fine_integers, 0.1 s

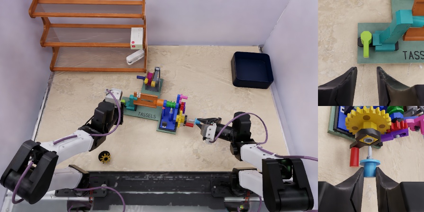R 254 -168 84, 43 86 -28, 75 -16 65, 17. L 312 180 73, 84 -19 -50, -21 -98 1, 32. Camera -154 12 966, 48 -1 -88, 0 -100 1
25362,-16767,8353,-14214,-18754,-17333,1722,31230,17974,7302,26183,-2732,15008,3166

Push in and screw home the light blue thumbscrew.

26145,-16234,8939,-13953,-19193,-18171,52,31229,17987,7282,26197,-2740,14993,3182
